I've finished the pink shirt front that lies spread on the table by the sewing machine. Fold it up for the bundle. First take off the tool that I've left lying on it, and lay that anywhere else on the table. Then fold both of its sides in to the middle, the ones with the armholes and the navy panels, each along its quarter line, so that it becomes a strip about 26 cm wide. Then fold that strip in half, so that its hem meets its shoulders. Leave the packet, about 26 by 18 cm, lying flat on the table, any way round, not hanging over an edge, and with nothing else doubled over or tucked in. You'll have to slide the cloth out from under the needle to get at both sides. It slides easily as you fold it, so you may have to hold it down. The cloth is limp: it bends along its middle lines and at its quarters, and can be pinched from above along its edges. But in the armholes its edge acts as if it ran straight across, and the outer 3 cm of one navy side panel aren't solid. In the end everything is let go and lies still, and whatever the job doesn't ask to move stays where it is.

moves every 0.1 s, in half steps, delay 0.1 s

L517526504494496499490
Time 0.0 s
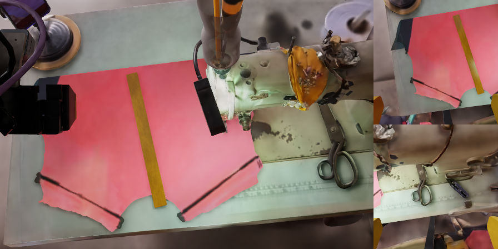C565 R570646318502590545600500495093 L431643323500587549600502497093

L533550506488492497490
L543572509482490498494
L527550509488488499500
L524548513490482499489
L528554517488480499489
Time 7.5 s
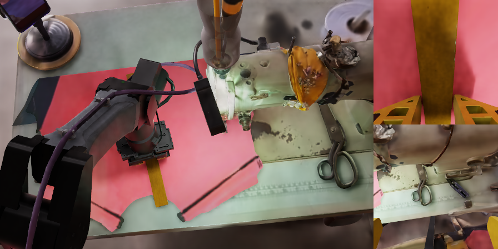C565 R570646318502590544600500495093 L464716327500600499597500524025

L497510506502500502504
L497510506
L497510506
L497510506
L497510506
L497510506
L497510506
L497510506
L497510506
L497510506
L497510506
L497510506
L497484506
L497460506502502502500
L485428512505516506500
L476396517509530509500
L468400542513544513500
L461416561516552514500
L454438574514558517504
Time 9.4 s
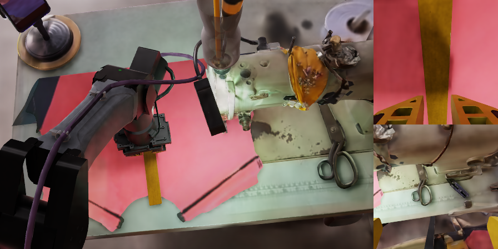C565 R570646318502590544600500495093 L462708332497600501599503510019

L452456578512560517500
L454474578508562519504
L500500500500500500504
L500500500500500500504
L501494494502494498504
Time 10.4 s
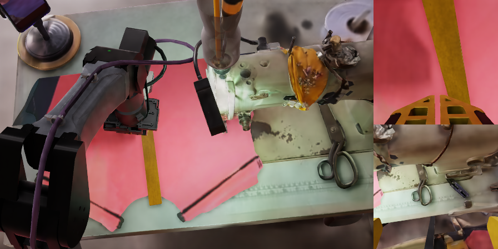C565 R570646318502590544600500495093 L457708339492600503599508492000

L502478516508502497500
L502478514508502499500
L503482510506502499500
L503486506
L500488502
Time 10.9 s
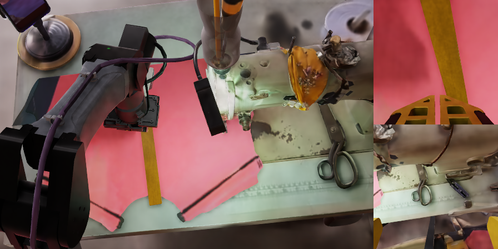C565 R570646318502590544600500495093 L457706341493600505599508492000

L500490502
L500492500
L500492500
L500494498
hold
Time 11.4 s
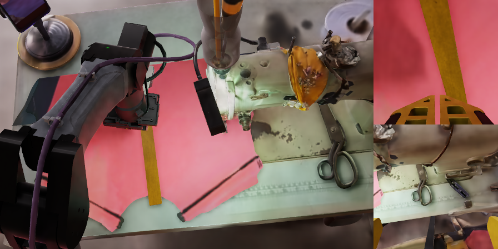C565 R570646318502590544600500495093 L457705341493600507599508491000

hold
hold
L498502496
L508506501497486494540
L517510504495472491540
L525516509494460487530
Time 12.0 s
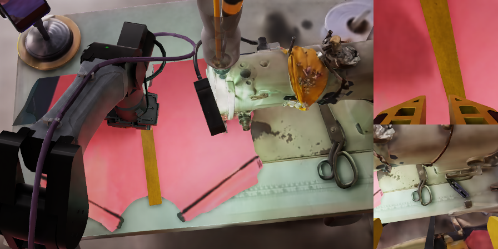C565 R570646318502590544600500495093 L458704342494600507600507494039

L531524511492452485507
L523544504489462487500
L516558496487474491500
L511558493487484495500
L508556495492490497500
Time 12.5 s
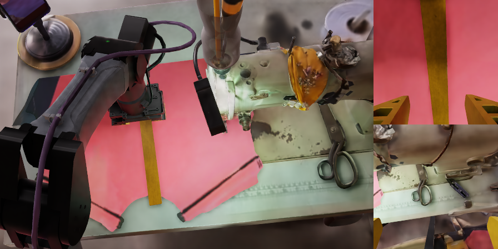C565 R570646318502590544600500495093 L460704344498600507599501511045

L507560493492492497500
L507564493492494497500
L505566491490494499500
L505566491490494499500
L505562491490494499500
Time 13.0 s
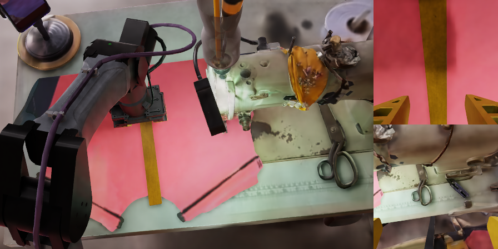C565 R570646318502590544600500495093 L461707344499600507599500513045

L505560489490494499500
L505554489490496499495
L505552487490496499495
L505550487490496499495
L505550487490496499495
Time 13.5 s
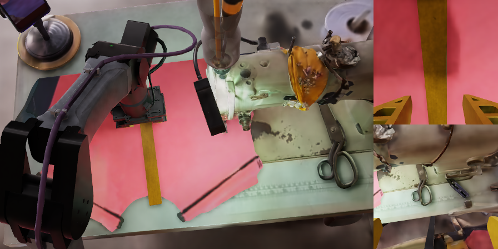C565 R570646318502590544600500495093 L461708344499600507599500513041

L504550485490496499495
L502548486490496499500
L503542488490496499500
L503522494
L504506500
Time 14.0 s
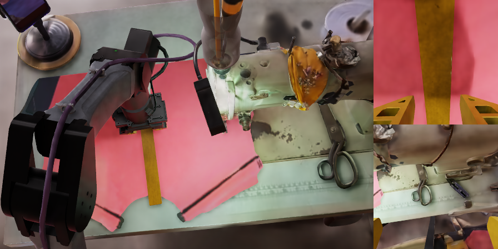C565 R570646318502590544600500495093 L461715343499600502599501515036

L502498502502500500495
L500498500502500500495
L500498498500500500495
L498496498500500500495
L500494500500500500495
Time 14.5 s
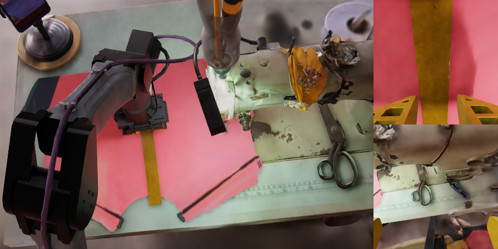C565 R570646318502590544600500495093 L461715343499600503599500515029

L500494500500500500495
L500496500500500500495
L500496500500500500495
L500496500500500500495
L500496500500500500495
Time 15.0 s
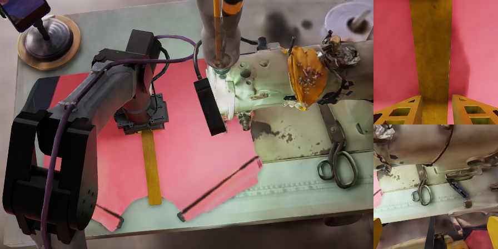C565 R570646318502590544600500495093 L461715343499600503599500515021

L500496500500500500495
L500496500500500500495
L500496500500500500495
L500496500500500500495
L500496500500500500495
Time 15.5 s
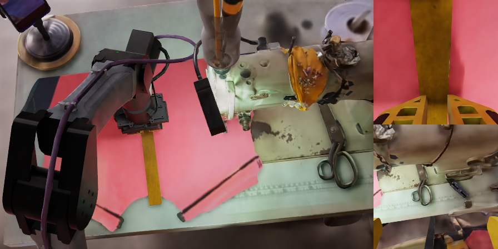C565 R570646318502590544600500495093 L461715343499600503599500515013

L500496500500500500495
L500496500500500500495
L500496502502500500495
L500496504
L500496504
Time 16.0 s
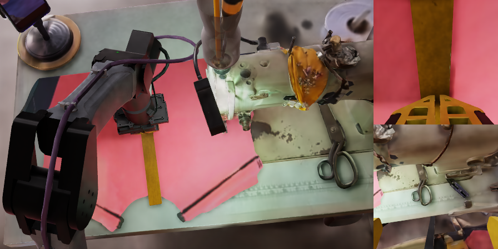C565 R570646318502590544600500495093 L461715343499600503599500515000

L500496504
L500496504
L500496504
L500496504
L500496502
L500496504
L500496502
L500496502
L500498502
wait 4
L497502494496500500540
L498502486492500503540
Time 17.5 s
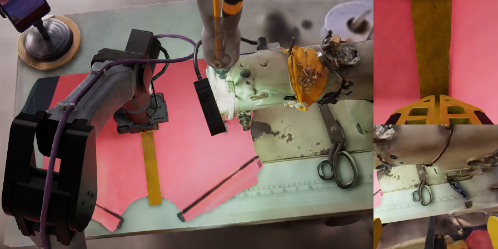C565 R570646318502590544600500495093 L461714343499600504599500515008

L496502484492500503526
L496504484492500503500
L496506486492500503500
L496508486492500503500
L496512486492500503500
L496518486492500503500
L496524486492500503500
L496526486492500503500
L496528486492500503500
L496526484492500503495
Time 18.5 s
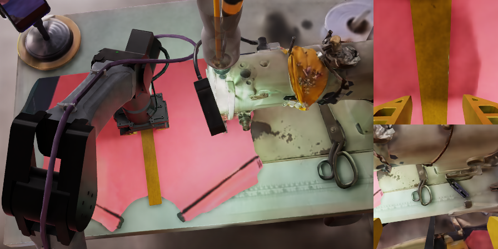C565 R570646318502590544600500495093 L462715343499600504599500515041

L496526486492500503495
L496524486492500503495
L496524486492500503500
L496524486492500503500
L497522488492498503500
